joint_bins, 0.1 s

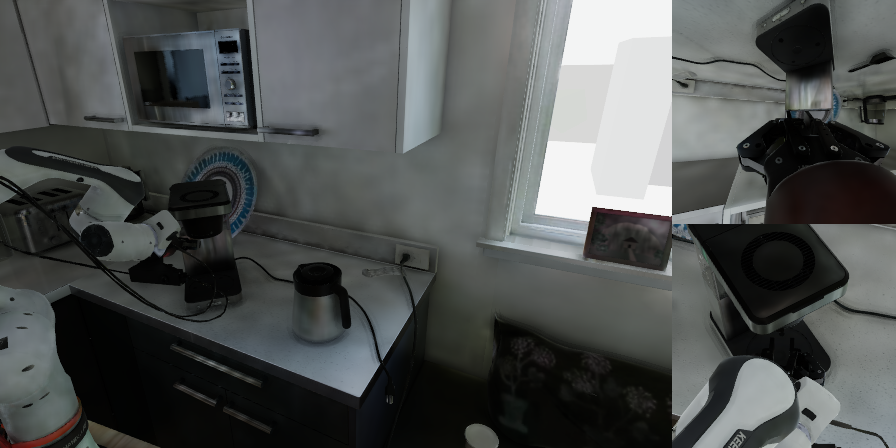R joints -35 -37 49 -157 147 159 -126, 499 58 224, 89 13 -44, -15 99 -2, 28. Camera -311 -723 696, 86 35 -37, 37 -93 -2

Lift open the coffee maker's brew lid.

134 125 119 124 118 126 132 81
